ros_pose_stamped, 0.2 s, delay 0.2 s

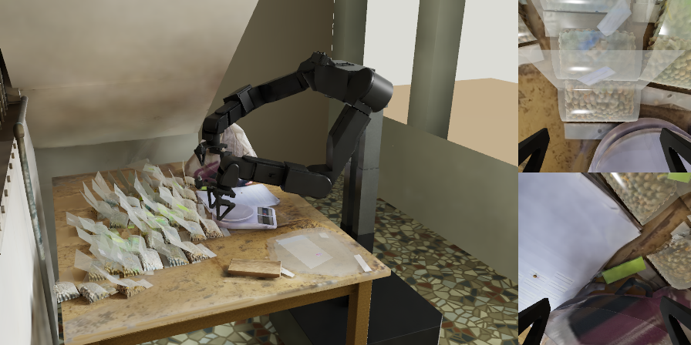R 452 -225 122, 4 1 -100, 67 -74 2, 99. L 535 121 76, 32 -1 -95, 0 -100 1, 100. Camera 940 1689 808, -32 -88 -34, -94 34 0
right_pose: {position: {x: 0.4518, y: -0.2248, z: 0.1216}, orientation: {x: 0.932, y: 0.362, z: 0.021, w: 0.002}}
right_gripper: {position: 0.0989}
left_pose: {position: {x: 0.5353, y: 0.1208, z: 0.0756}, orientation: {x: 0.986, y: 0.001, z: 0.164, w: 0.007}}
left_gripper: {position: 0.0996}

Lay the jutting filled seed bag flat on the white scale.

left_pose: {position: {x: 0.5392, y: 0.1243, z: 0.0635}, orientation: {x: 0.989, y: 0.000, z: 0.151, w: 0.002}}
left_gripper: {position: 0.0994}
